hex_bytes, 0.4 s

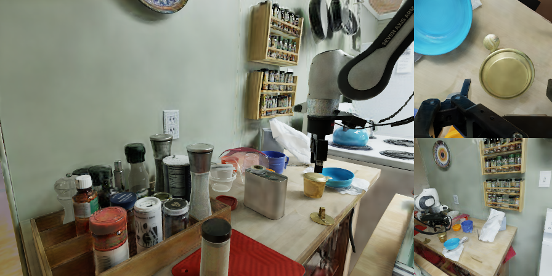R 348 229 654, 2 100 0, -32 1 -95, 88. Camera 321, 0 20 98, 100 -1 0

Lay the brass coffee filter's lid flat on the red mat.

802806805800800800000
